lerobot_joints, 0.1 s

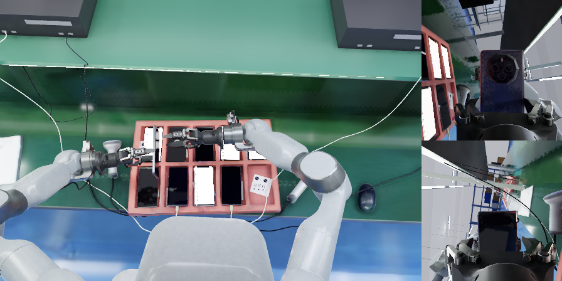R joints 20 68 -96 54 139 -39 -63, 540 115 263, -12 99 -3, 17 -1 -99, 88. L joints -12 -35 85 -68 -123 33 70, 495 151 254, 19 -98 5, -17 2 99, 78. Camera -6 -39 1314, 47 0 -88, 4 -100 1
{"right_j1.pos": 19.8, "right_j2.pos": 67.6, "right_j3.pos": -95.8, "right_j4.pos": 54.0, "right_j5.pos": 139.2, "right_j6.pos": -39.5, "right_j7.pos": -62.9, "right_grip.pos": 99, "left_j1.pos": -11.5, "left_j2.pos": -34.6, "left_j3.pos": 84.8, "left_j4.pos": -68.2, "left_j5.pos": -122.6, "left_j6.pos": 33.3, "left_j7.pos": 69.8, "left_grip.pos": 87}

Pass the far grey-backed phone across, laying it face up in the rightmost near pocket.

{"right_j1.pos": 19.8, "right_j2.pos": 68.0, "right_j3.pos": -95.7, "right_j4.pos": 53.9, "right_j5.pos": 139.5, "right_j6.pos": -39.5, "right_j7.pos": -62.5, "right_grip.pos": 100, "left_j1.pos": -11.5, "left_j2.pos": -34.6, "left_j3.pos": 84.8, "left_j4.pos": -68.2, "left_j5.pos": -122.6, "left_j6.pos": 33.3, "left_j7.pos": 69.8, "left_grip.pos": 41}
